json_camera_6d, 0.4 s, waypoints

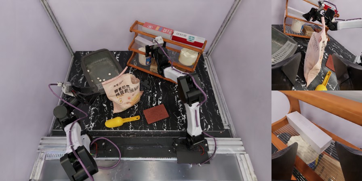R 120 -307 1048, -24 -84 49, 97 -26 4, 84. L -224 -2 799, 67 -72 20, 61 37 -70, 74. Camera 948, -2 -51 -86
{"right": {"position": [0.120, -0.307, 1.048], "rotation": [-0.094, -0.484, -0.870, 0.966, -0.255, 0.038], "gripper": 0.084}, "left": {"position": [-0.224, -0.002, 0.799], "rotation": [-0.431, -0.592, -0.681, 0.608, 0.367, -0.704], "gripper": 0.074}}

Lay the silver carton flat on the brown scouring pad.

{"right": {"position": [0.116, -0.326, 1.072], "rotation": [-0.096, -0.489, -0.867, 0.971, -0.236, 0.026], "gripper": 0.084}, "left": {"position": [-0.224, -0.002, 0.799], "rotation": [-0.430, -0.591, -0.682, 0.608, 0.368, -0.703], "gripper": 0.074}}
